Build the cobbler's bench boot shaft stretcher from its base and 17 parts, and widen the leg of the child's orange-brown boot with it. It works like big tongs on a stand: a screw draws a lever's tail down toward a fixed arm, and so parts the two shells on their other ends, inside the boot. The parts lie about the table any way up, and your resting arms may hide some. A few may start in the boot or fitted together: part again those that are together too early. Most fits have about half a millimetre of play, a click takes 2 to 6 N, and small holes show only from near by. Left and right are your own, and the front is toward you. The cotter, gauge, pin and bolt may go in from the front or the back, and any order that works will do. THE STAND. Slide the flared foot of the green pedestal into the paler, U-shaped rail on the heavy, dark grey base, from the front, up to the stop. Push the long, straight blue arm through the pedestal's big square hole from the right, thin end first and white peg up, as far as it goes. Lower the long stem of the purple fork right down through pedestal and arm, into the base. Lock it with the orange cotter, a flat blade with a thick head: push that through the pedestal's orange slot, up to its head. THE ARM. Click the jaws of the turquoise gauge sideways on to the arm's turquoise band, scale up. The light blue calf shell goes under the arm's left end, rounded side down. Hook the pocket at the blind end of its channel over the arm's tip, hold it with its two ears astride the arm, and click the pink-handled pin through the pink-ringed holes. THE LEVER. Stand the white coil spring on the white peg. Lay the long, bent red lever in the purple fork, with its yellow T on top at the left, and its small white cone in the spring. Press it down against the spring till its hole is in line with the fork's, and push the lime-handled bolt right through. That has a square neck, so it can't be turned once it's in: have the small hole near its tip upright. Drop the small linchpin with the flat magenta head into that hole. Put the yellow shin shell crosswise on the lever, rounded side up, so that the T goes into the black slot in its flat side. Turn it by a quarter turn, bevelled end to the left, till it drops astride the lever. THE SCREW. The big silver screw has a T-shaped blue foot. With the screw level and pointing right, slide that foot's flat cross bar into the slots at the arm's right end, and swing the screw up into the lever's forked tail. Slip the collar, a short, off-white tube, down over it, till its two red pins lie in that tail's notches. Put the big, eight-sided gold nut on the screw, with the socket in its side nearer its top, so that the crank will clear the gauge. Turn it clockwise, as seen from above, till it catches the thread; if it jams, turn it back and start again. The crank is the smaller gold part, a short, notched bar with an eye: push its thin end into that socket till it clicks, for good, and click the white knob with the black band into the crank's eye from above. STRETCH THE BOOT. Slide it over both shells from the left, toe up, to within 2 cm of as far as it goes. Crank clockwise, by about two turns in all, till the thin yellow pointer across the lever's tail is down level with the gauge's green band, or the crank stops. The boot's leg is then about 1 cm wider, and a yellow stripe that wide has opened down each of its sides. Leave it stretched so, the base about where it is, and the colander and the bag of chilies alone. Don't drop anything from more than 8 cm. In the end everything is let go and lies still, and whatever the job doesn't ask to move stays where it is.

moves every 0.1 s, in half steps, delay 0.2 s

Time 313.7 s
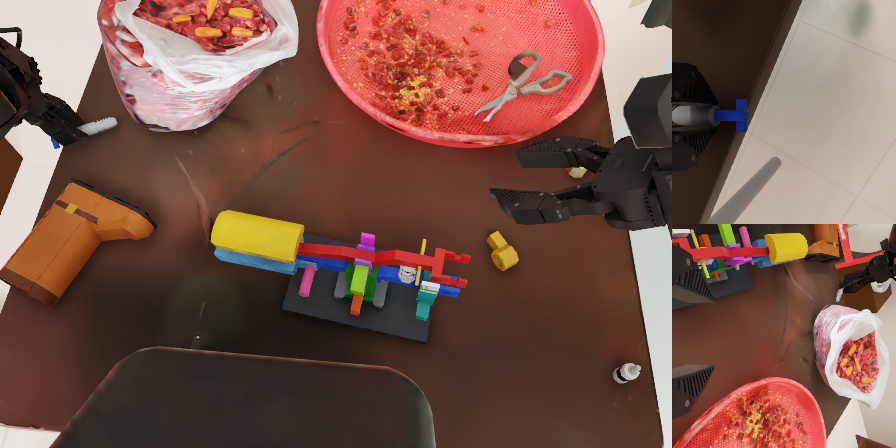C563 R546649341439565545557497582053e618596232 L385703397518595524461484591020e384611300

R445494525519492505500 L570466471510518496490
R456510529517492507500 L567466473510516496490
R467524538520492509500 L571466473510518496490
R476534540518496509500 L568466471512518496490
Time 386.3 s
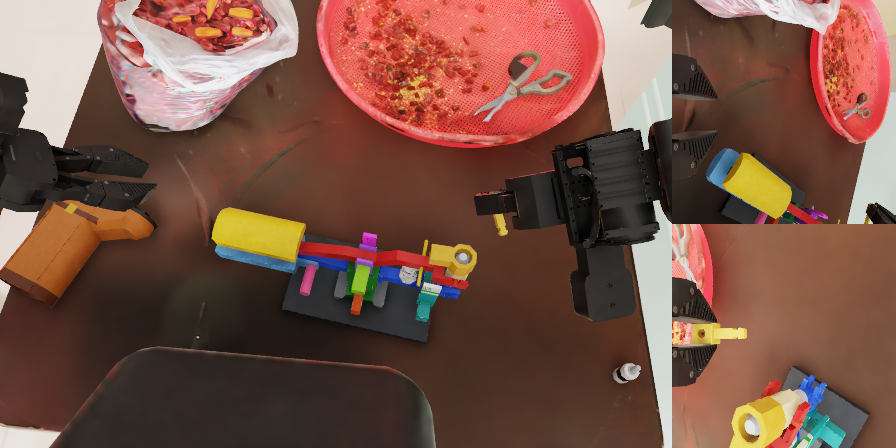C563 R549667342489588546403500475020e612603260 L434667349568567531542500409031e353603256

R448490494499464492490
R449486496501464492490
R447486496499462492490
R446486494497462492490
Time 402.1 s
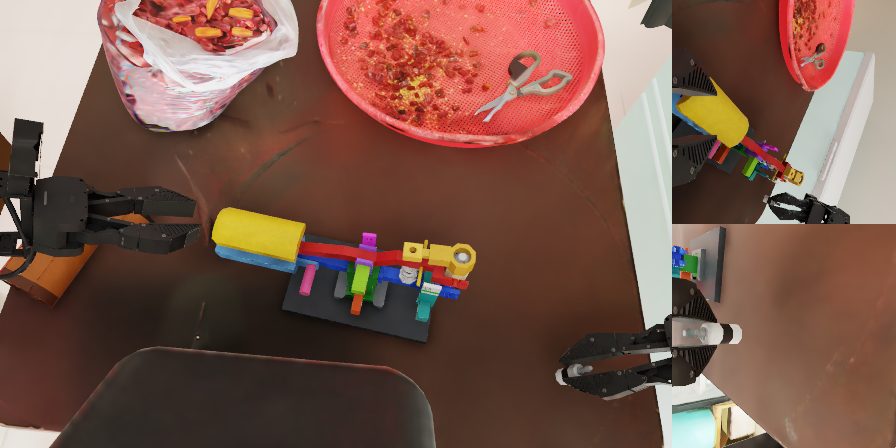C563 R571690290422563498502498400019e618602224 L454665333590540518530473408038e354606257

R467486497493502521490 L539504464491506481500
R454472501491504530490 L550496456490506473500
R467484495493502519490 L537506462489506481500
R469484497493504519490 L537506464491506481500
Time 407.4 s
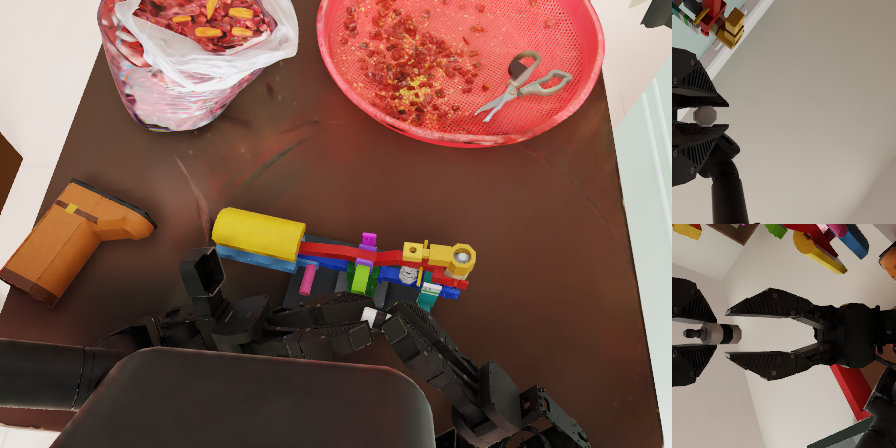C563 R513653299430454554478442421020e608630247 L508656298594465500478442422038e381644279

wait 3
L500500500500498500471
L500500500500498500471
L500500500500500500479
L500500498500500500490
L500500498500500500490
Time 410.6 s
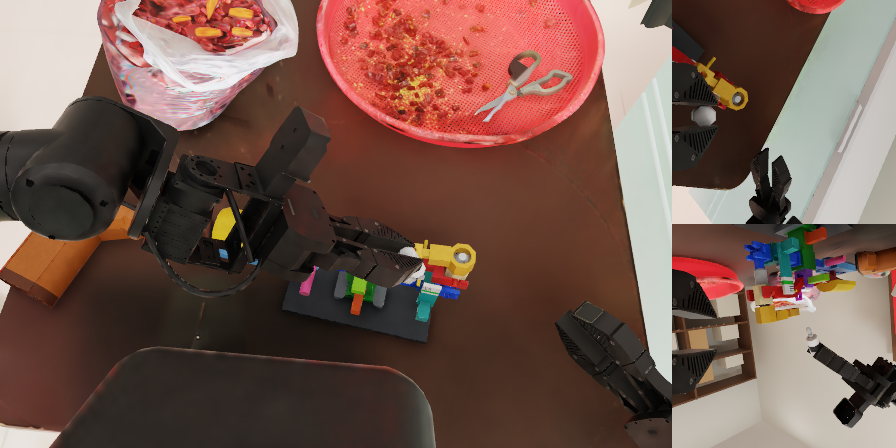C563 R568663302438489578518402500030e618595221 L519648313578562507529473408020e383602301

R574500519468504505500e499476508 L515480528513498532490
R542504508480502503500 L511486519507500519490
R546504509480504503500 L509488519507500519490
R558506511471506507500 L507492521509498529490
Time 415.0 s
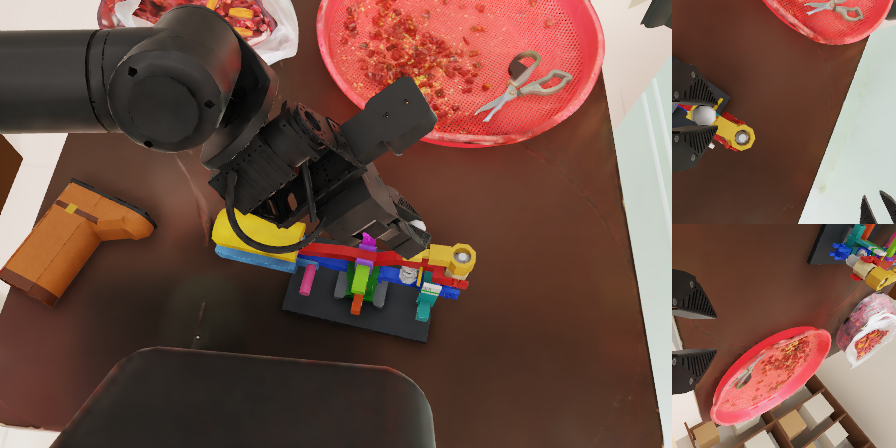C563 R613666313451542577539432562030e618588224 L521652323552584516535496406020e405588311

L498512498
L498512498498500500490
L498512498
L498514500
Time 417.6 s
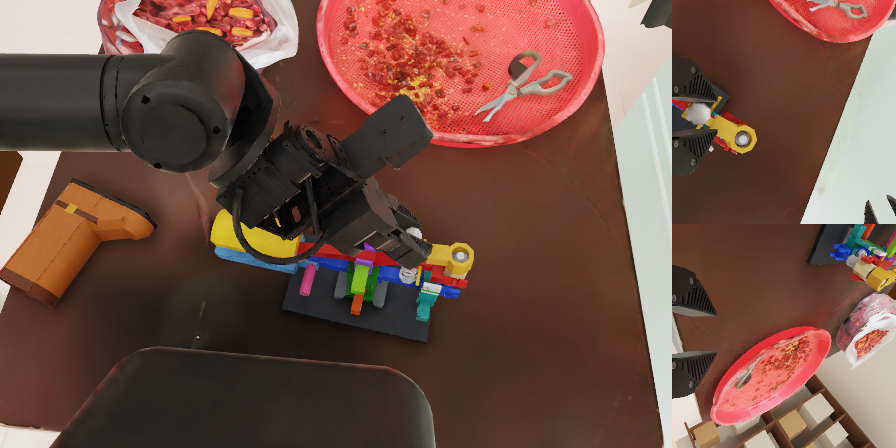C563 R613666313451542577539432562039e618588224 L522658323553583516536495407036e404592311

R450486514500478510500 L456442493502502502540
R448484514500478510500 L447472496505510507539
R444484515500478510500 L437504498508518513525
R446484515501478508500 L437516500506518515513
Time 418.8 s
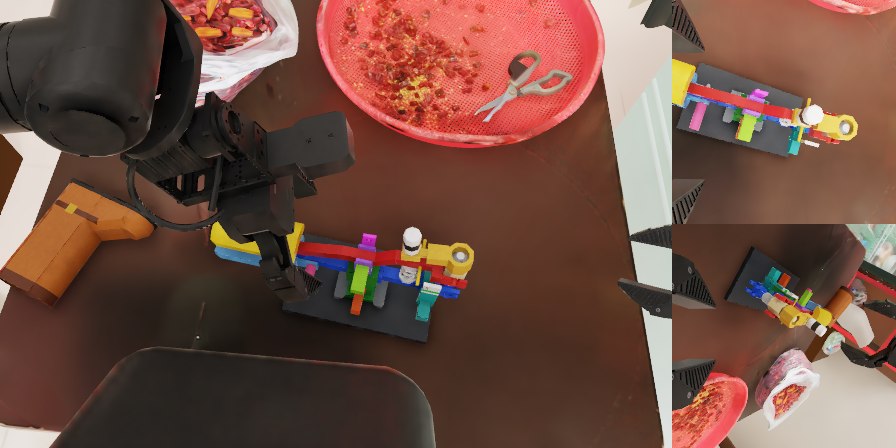C563 R582659318418538542513441580049e618599231 L491659321534594508505507400108e394587306

R438470516493480495500 L462512502502520514500e494464489
R436470518491482493500 L456514505502520516500
R431476515486482488500 L450516506501524518500
R444472515491486491500 L462512504500518512500
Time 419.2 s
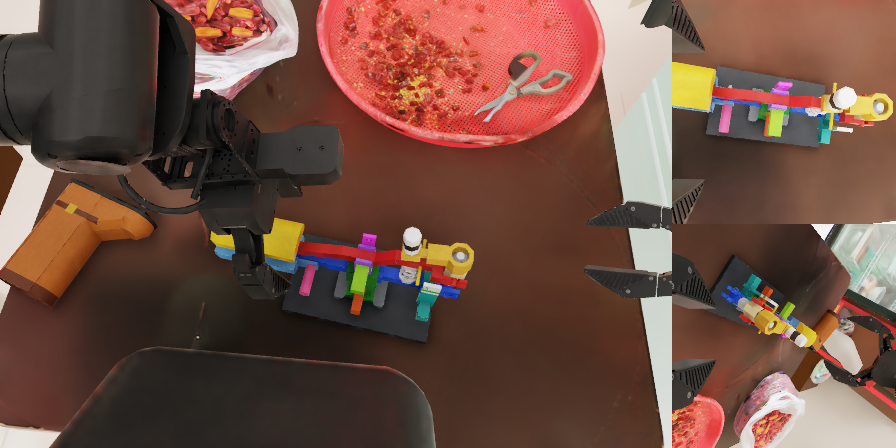C563 R569656320415545527498447585049e618599233 L483662322525597505489508401108e393583305

R443474513488486490500 L460514504498520514500
R433476515481484485500 L450516506499528516500
R449476510490488489500 L464514504500518512500
R449474512488490490500 L460514504498518512500
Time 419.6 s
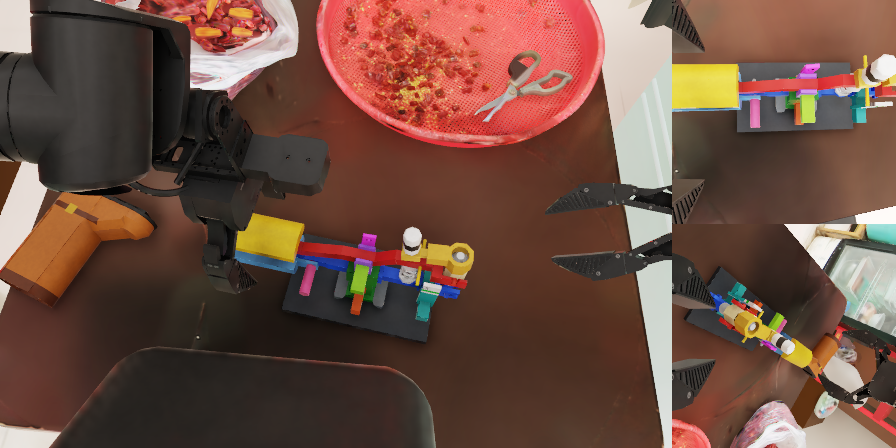C563 R558653322418556511485460590049e618600235 L475664324515599501472506404108e391579303

R443482511477488483500 L451514508498530514500
R428468515477486483500 L439518510497532517500
R431468515477488481500 L437520510494532515500
R431468515477488483500 L439518512494532513500e478508489
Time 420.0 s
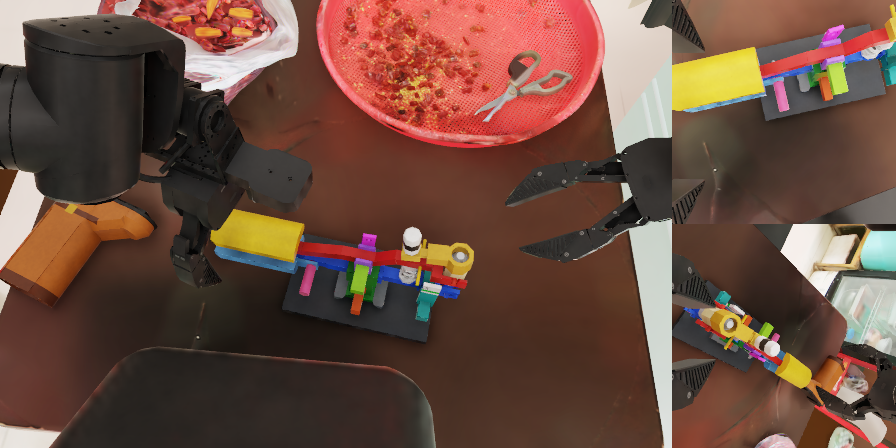C563 R548651324425565496474476594049e616605243 L466667325505600498453501412108e390576301

R433470515477490483500e458540594 L439518512494532511500
R430494505482492487500e461532575 L445520509493530509500
R426512495487494494500 L447518510495528507500
R450520492491494495500 L463510510497520505500
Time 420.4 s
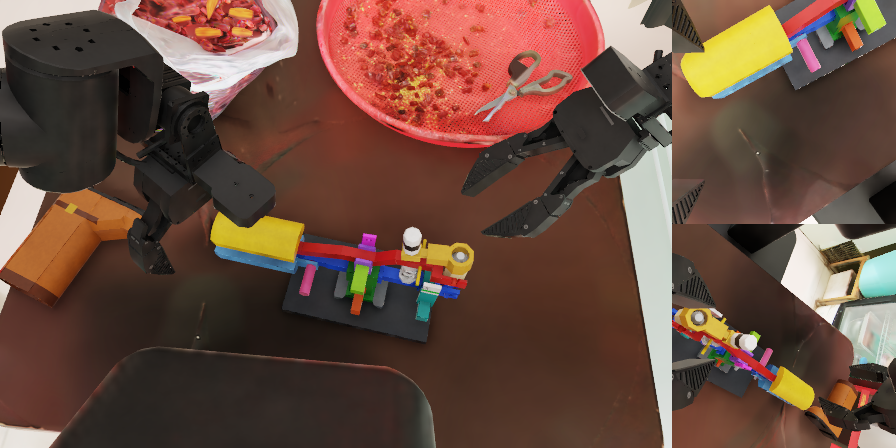C563 R536648326435573478467499594049e611612258 L454671326494600494433492426108e386576299

R477506496 L459510509496522503500
R494498499 L449514512496532503500
Re504484501 L441518513494534503500
Re506480501 L441518513494534503500
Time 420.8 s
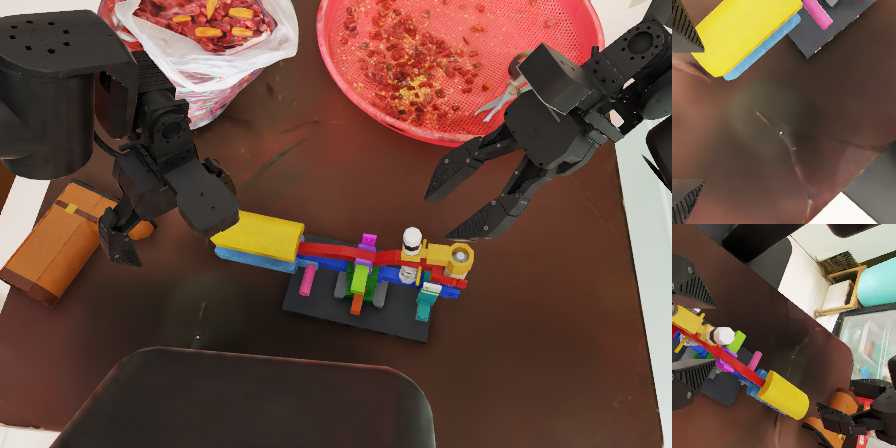C563 R528650326438573473464504593049e607615265 L446673328490599493421488439108e383578297

L441518513494532501500e476532490
L441518513494534499500e476534490
L445518513495534495500
L446516515497534494500
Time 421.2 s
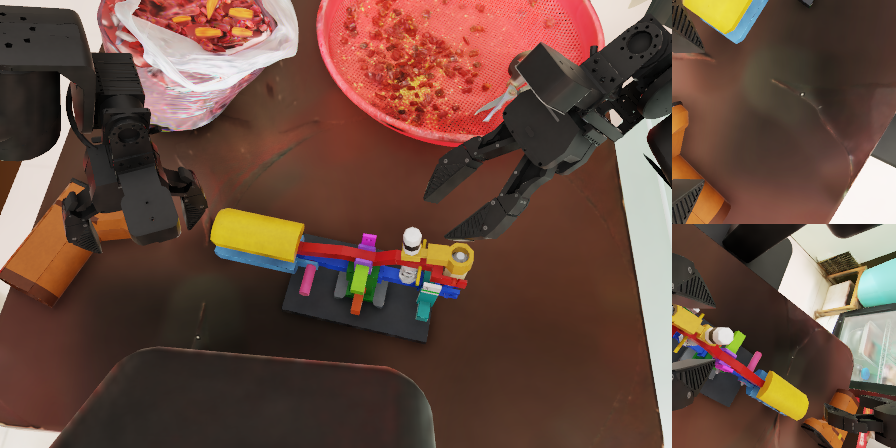C563 R527650326438573473464504593049e607613265 L432677330486599492407485466108e378582295

L444518517499534494500
L442518515499534494500
Re506482499 L440518516499534492500
Re506480499 L440518518499534492500
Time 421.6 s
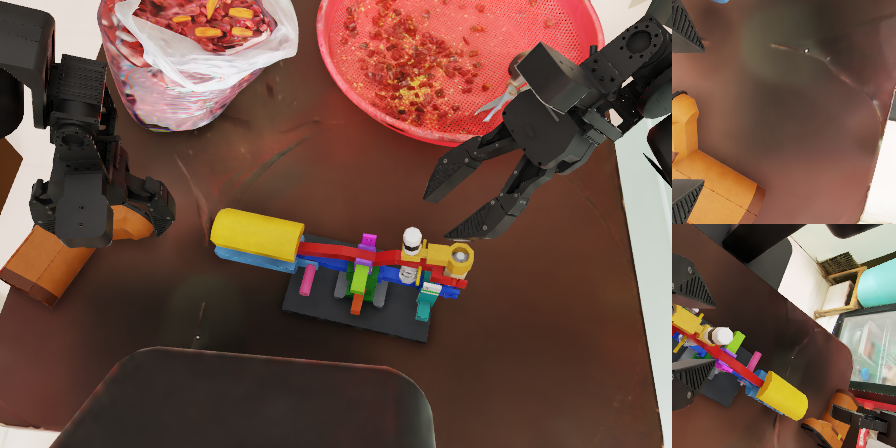C563 R527650325438573472464504593049e607612265 L421680333489599494401488493108e375586293

R504500499 L439516522501532492500
L437516524503532491500e489530494
L438516528503530491500e489534496
L447514526502524489500
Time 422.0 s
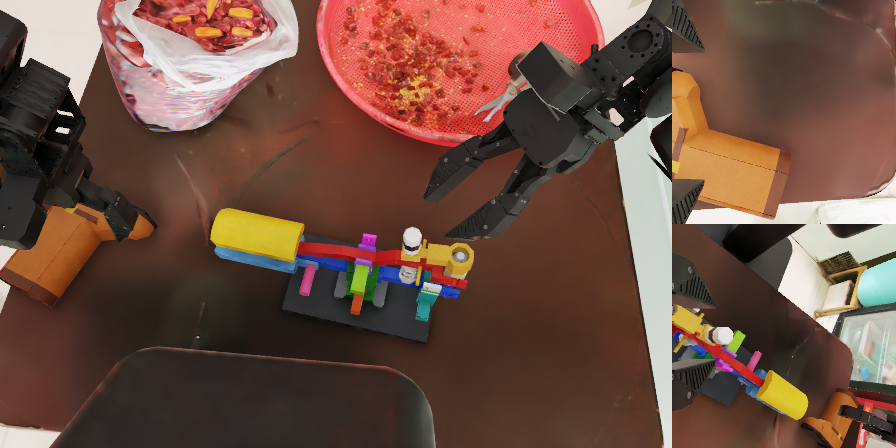C563 R527650326438573473464504593049e608610265 L408684337493600497402494520108e374590293

L457510525503518491500
L478504514501510496500
L491512507500506498500
Re502486500 L487522506502506498500
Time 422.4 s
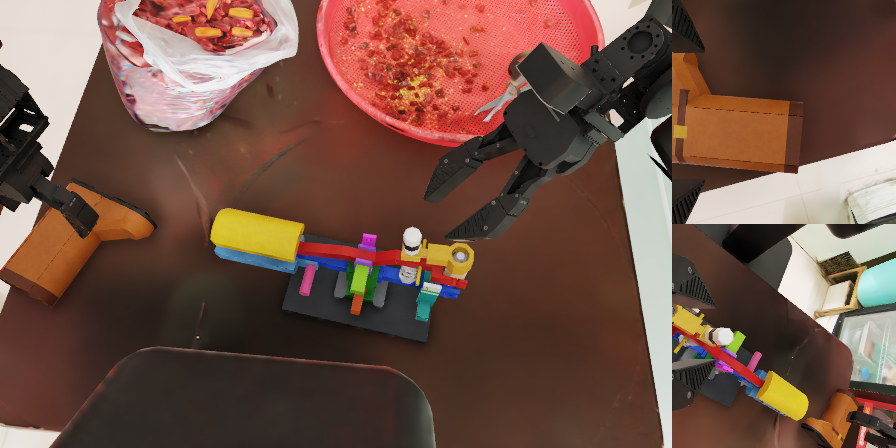C563 R528650325438573472464504593049e608610265 L397687342498600499407498536108e372595292

Re502484500 L488524504e500498498
L492520503500504498500e500490500
L490514504
L496510503500504500500
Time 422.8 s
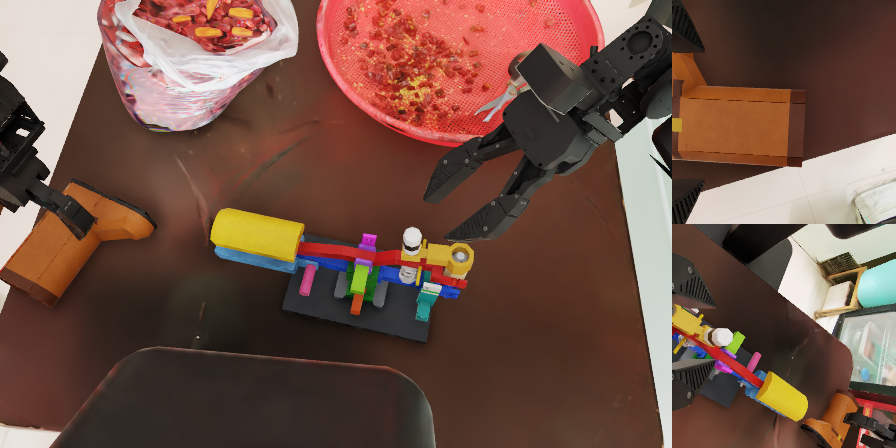C563 R527650325438573472464504593049e608608265 L395691343500600500408500539108e372596291

L496512503
L496512503502504498500
L496510503
L496508501e502486502
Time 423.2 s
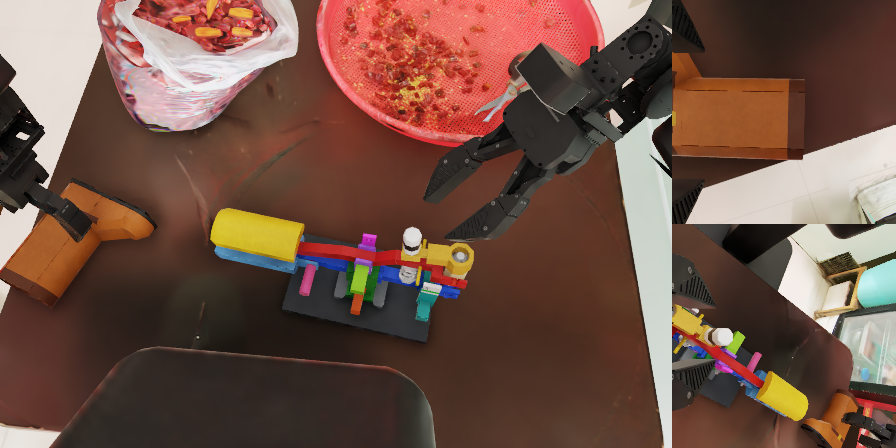C563 R527650325438573472464504593049e608608265 L393694344500600500409499542108e372596292

L500506502e505486503
hold
hold
hold
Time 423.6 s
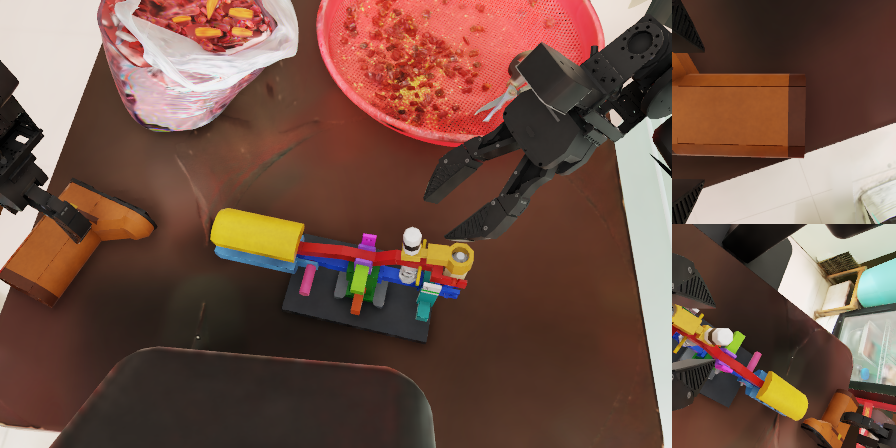C563 R527650325438573472464504593049e608608265 L393695345500600501409500542108e372595292

hold
R489512498498502498500 L500518500500502500500
R477524494497502496500 L500538500
R472528488 L503546495
R476526488497498496500 L501540496
R482522491 L500532498
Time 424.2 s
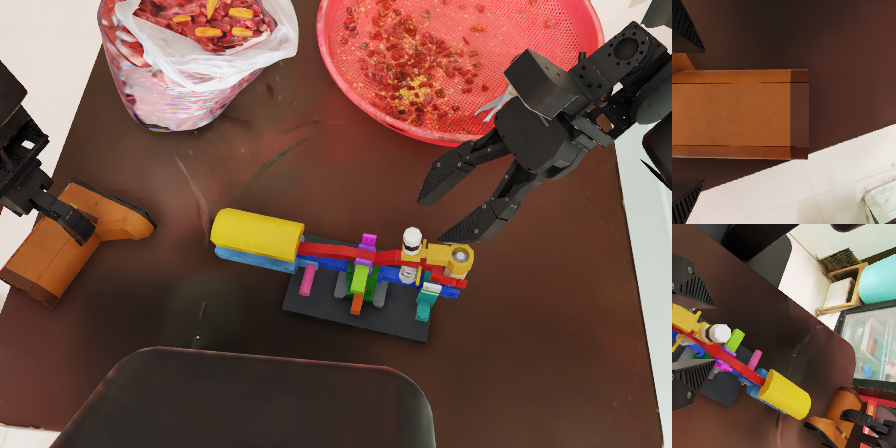C563 R525653325438574473465505594049e608608265 L393700345500600501410500543108e373596292

R487512492 L497518496
R491510493 L500516498
R489512494 L500516500
R489512494 L498518498
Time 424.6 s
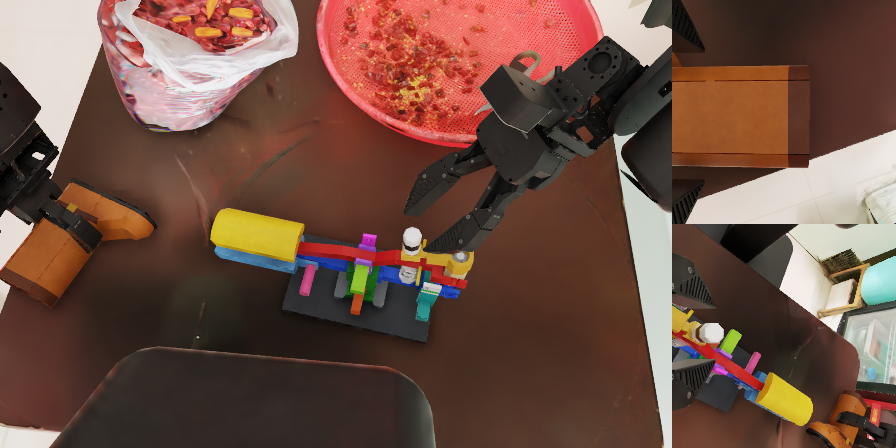C563 R522656324439574472465507593049e607609266 L393705345500600501410500543108e373598293

R491512493 L498516498
R491510493 L499514496
R491510493 L500514498
R491510495 L498514498
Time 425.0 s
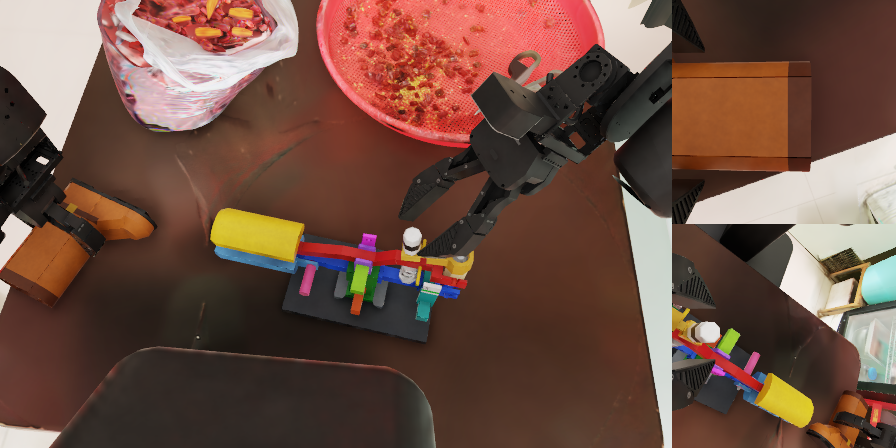C563 R521658323439574472465507594049e607610266 L393708345500600501410500543108e374599294

R493508495 L498508498
R495504497 L500504498
R497502496
hold
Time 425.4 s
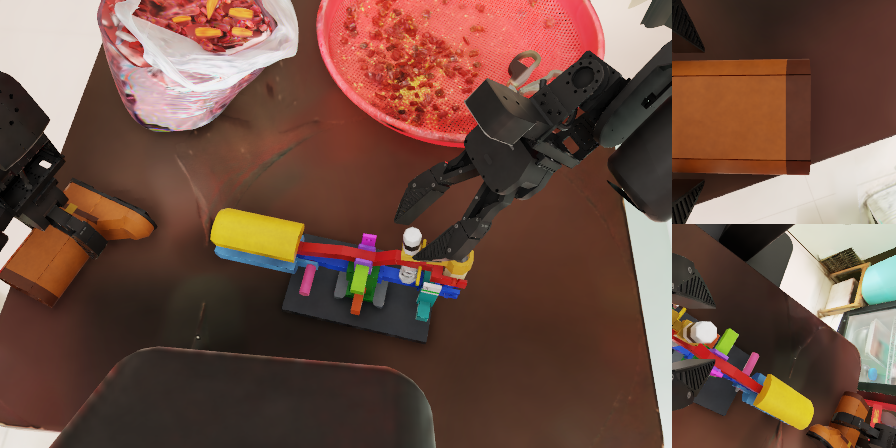C563 R520659323439574472465507593049e607611266 L393710345500600501410500543108e374600294

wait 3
R498500500500500500460 L500500500500500498468
R500500500500500500460 L500500500500500498468
R500500500500500500469 L498500502500500500473
R500500500500500500487 L498498500500500500487
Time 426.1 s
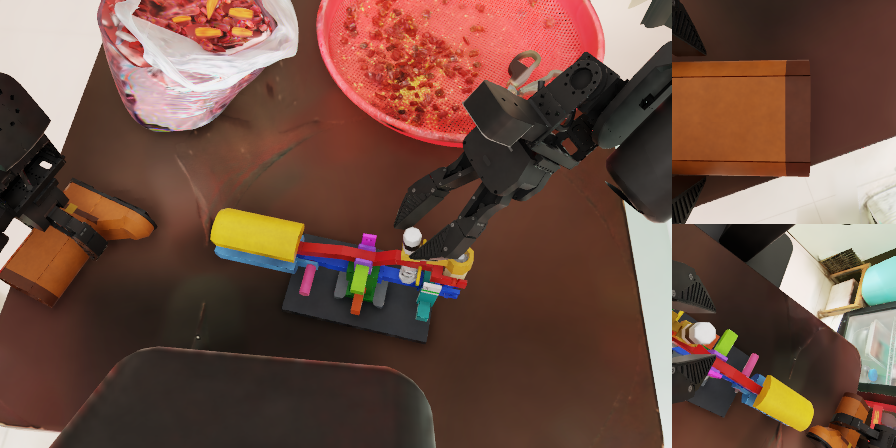C563 R519659322440574472465507593031e607611266 L393710345501600500410501543097e374600294

R500500500500500500490 L500498500500500500489
R500500500500500500490 L500500500500500500489
R500500500500500500490 L500500500500500500489
hold
L497454505502498498490
L493408509501496496490
L489400532510488484490
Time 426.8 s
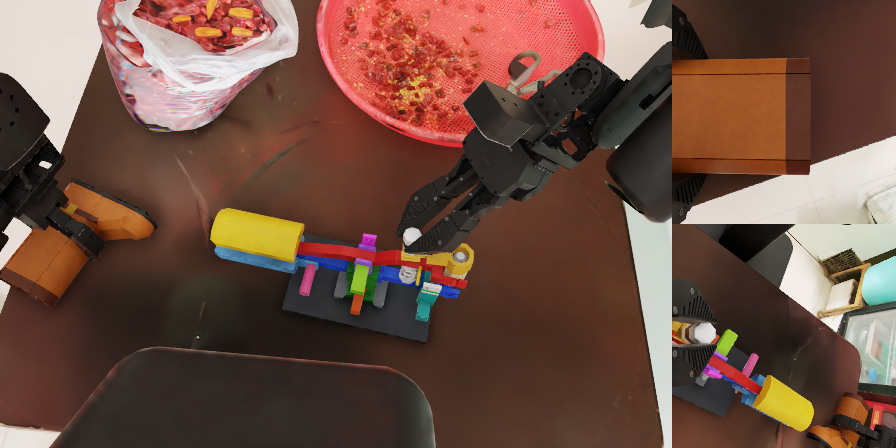C563 R519659322440574472465507593020e607611266 L393709344501600500410501543088e374600293

L487416545515482477490
L490450540514476475490
L508472539514476473490
L511490533514476472490
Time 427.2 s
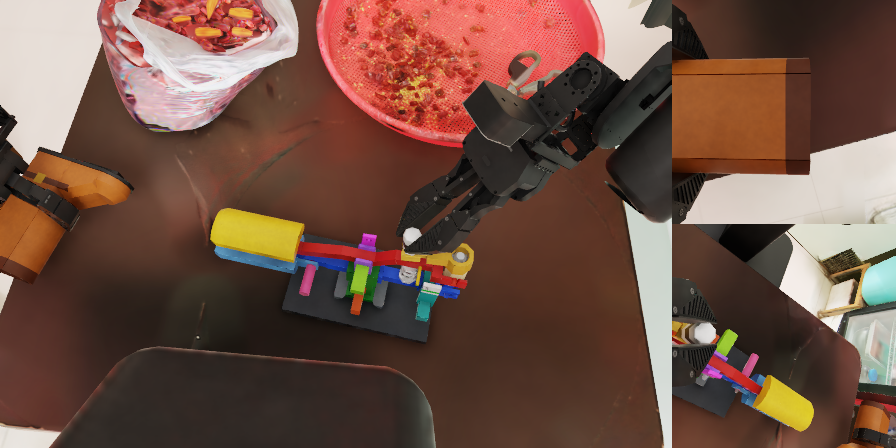C563 R519659322440574472465507593020e607611266 L391692349512599506407510534088e369595288

L513494532514476472490
L515500528512476474490
L519500529514476473490
L517504528514476473490
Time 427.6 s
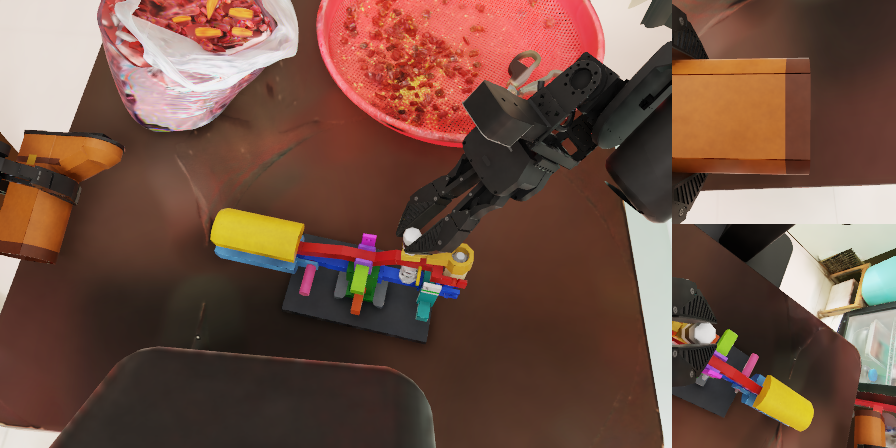C563 R519659322440574472465507593020e607611266 L394690356530593519406526520088e364597282

L518504525512476472490
L522504527512476472490
L522506527514476473490
L524508525514478473490
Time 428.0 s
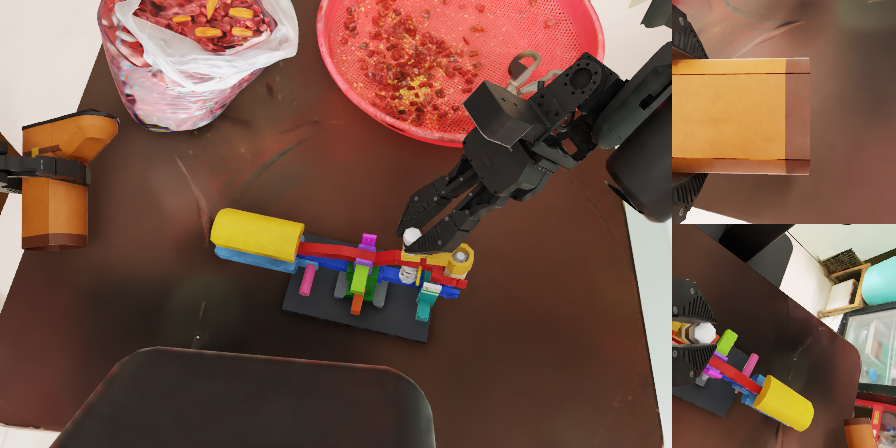C563 R519659322440574472465507593020e607611266 L398690363543583535410544506088e360600275

L524510523512478474490
L522512523512478472490
L522512521512478472490
L521512519510476474490
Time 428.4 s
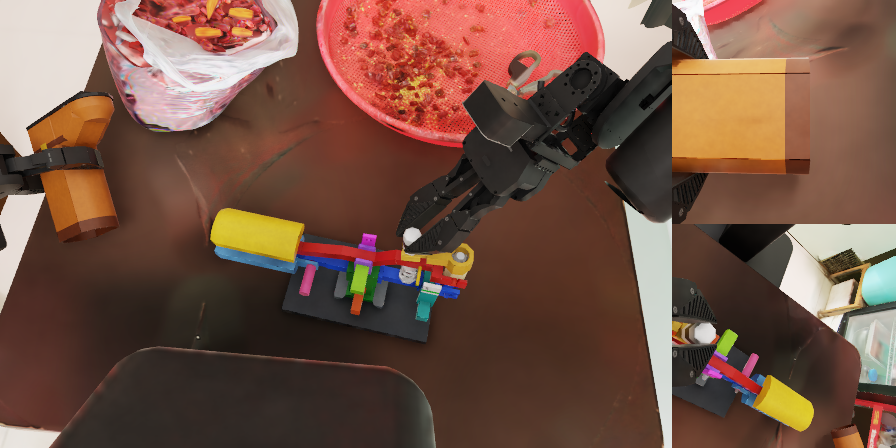C563 R519659322440574472465507593020e607611266 L403691369551569551421561498088e358604270

L525512518510476474490
L525512516512478474490
L524512512512478474490
L524512508510478472490
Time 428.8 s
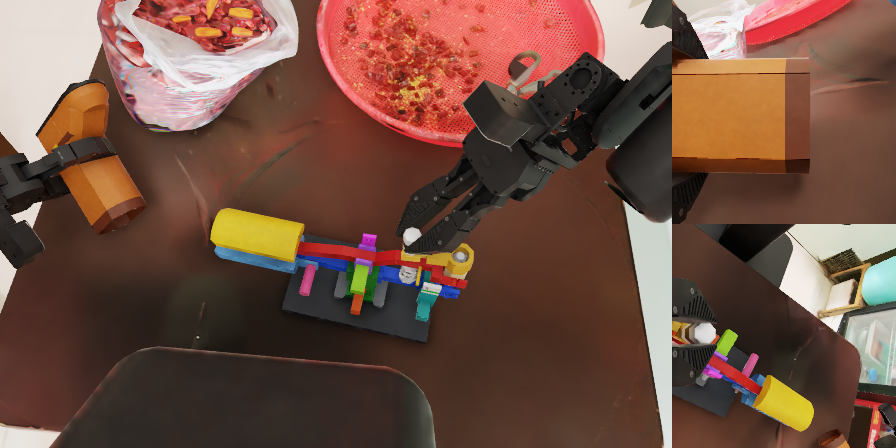C563 R519659322440574472465507593020e607611266 L408692375553553566436576492088e357607267

L525510506510478472490
L529508504512478474490
L532508497512478474490
L531506489510478474490
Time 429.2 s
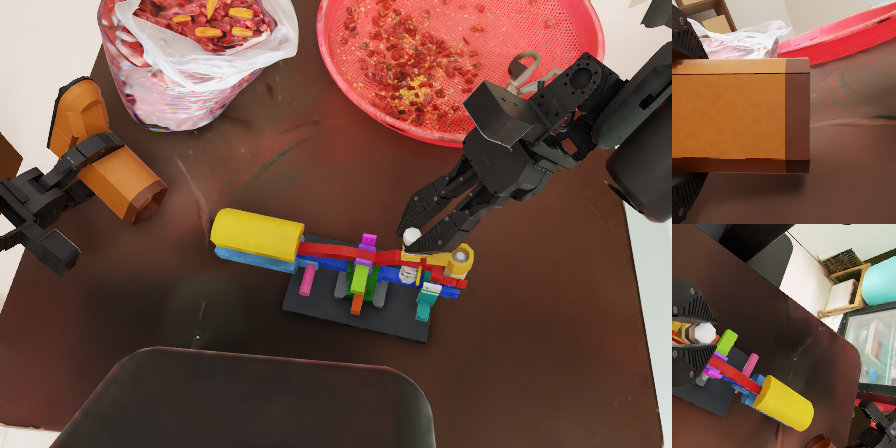C563 R519659322440574472465507593020e607611266 L412692378549535580454588490088e357610267

L530502483510480474490
L529496465512480474490
L528490449512478474490e500526486
L528486435508482476490e497520478
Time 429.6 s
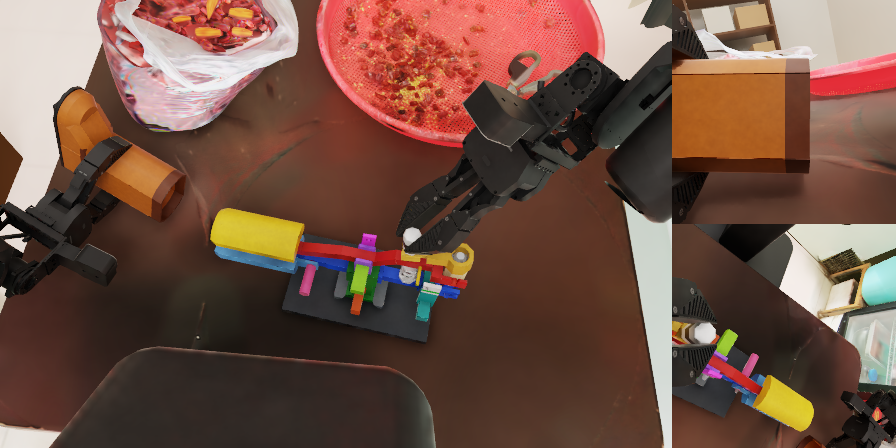C563 R519659322440574472465507593020e607611266 L416691377540517590474596493088e358614268

L522482434507484479490
L513484441507486483490
L512488462504494489490
L516494473503496493490
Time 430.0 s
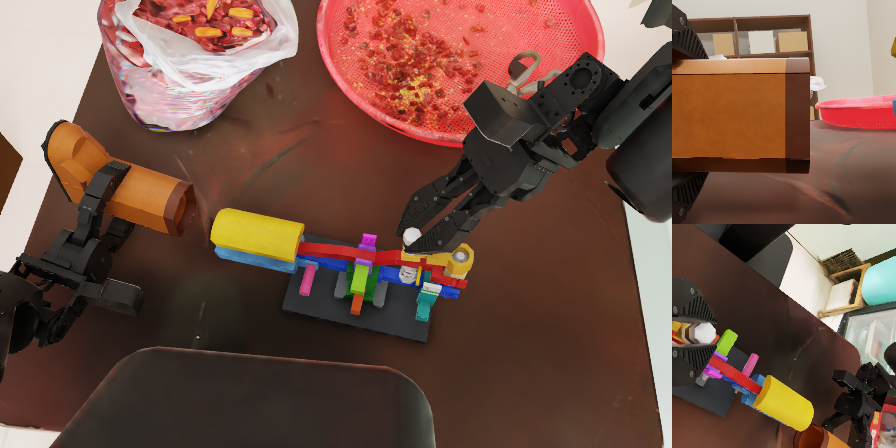C563 R519659322440574472465507593020e607611266 L420688365529505596491600498088e358618265

L517490477503494495490
L527494478501496494490
L522492482501498494490
L518494487501498496490
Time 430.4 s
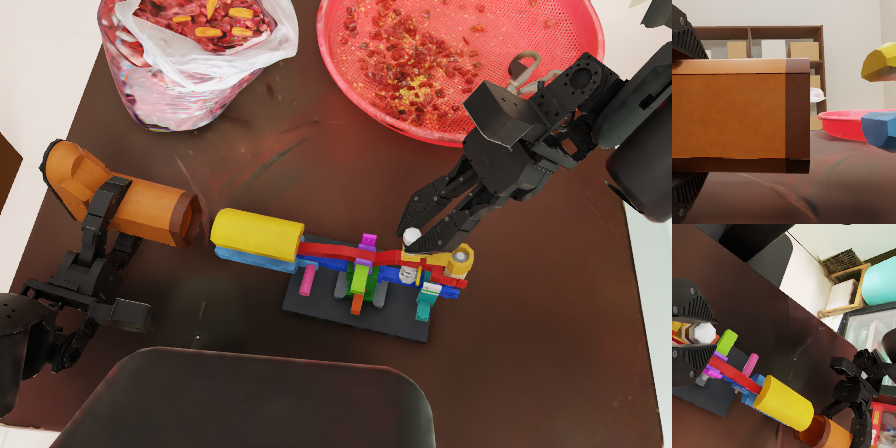C563 R519659322440574472465507593020e607611266 L423687359525502597496600500088e358619265

L513494490
L515496490502500498490
L513496492504498497490
L513496492
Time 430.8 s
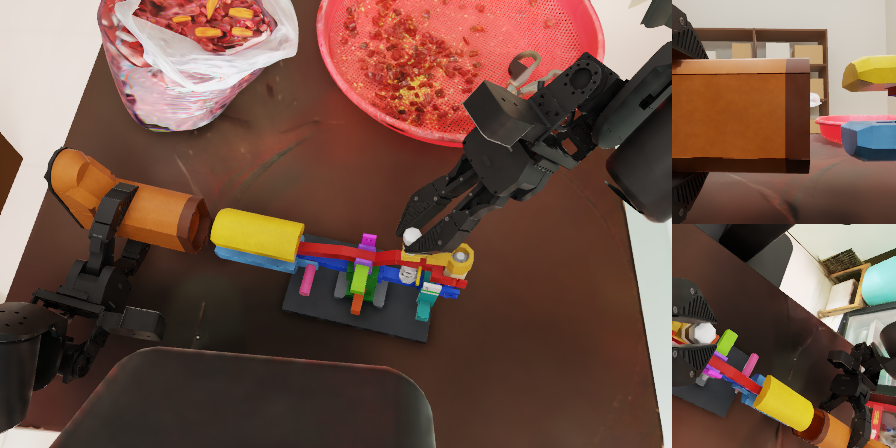C563 R519659322440574472465507593020e607611266 L426686356523500597498600500088e359620266

L513494492501500496490
L507496495
L506498499
L504496499
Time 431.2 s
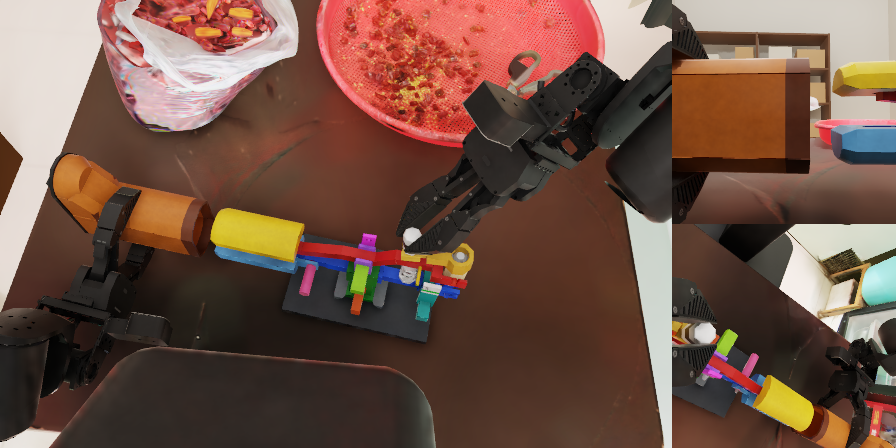C563 R519659322440574472465507593020e607611266 L427685354522499598500600501088e360621266

L502496500
hold
hold
hold
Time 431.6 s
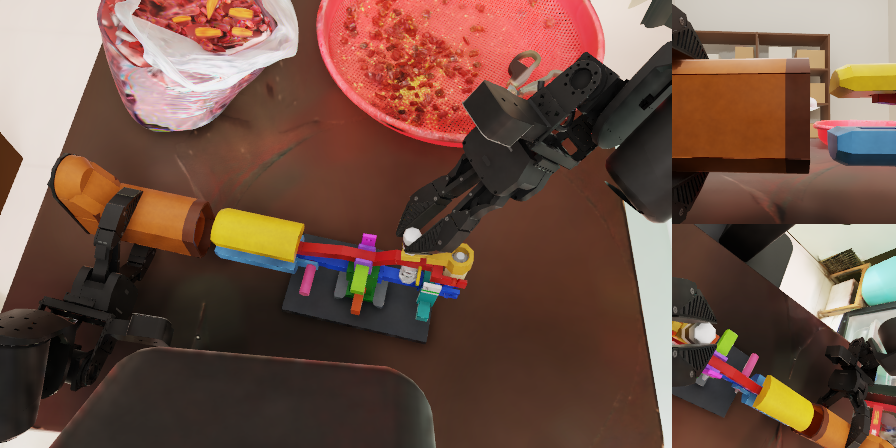C563 R519659322440574472465507593020e607611266 L428685354522499597500600501088e360622266

hold
L506500499
L512500498
L516502498498500500490
L516502498
L514502498496500499490
L512502498
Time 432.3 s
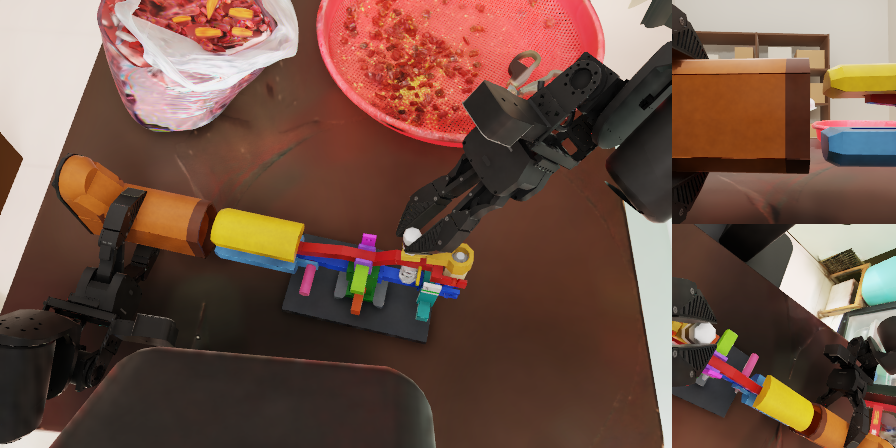C563 R519659322440574472465507593020e607611266 L430685354522499598500600501088e360622267

L510500500
L510498500
L512498498
L512500498
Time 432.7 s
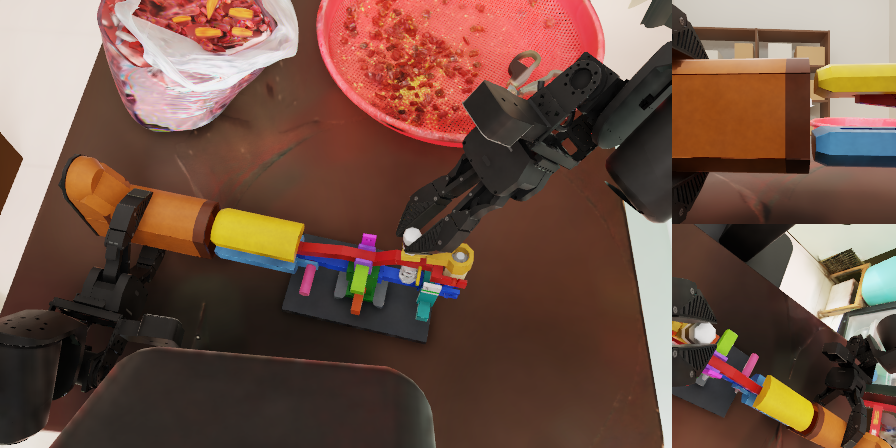C563 R519659322440574472465507593020e607611266 L432685353522500598500600500088e361623268

L512502498
L512502498
L512500496
L512500496
